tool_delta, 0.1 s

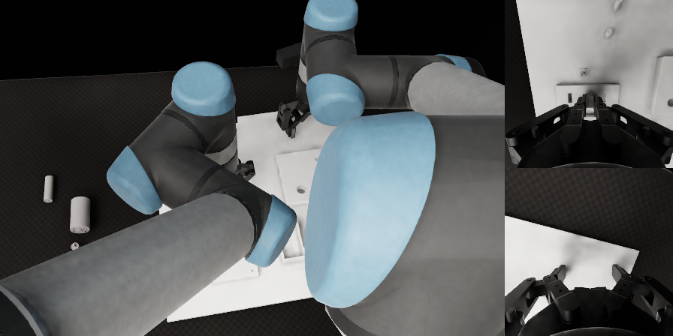R 114 746 530, 0 100 0, 91 0 42, 78. L -61 721 366, 0 100 0, 99 0 16, 12. Camera 760, 0 87 50, 100 0 0

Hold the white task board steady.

R500500500500500500500 L500500503500500500488
